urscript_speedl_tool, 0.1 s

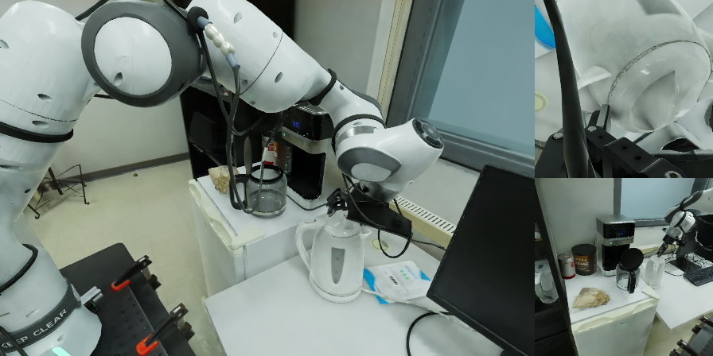R 216 460 577, -20 89 42, -95 -28 12, 88. Camera 576, 0 50 87, 100 0 0

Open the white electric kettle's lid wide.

speedl(in_tool([0.000, 0.000, 0.000, 0.00, 0.00, 0.00]), a=5)
rq_move(0)
